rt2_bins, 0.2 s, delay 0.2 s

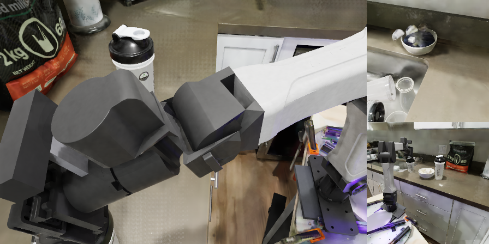R 500 232 166, 86 30 -42, 33 -94 0, 39. Camera 317 325 493, 8 -66 -75, -99 -13 0

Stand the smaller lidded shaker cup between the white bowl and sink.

0 128 128 128 128 128 128 255
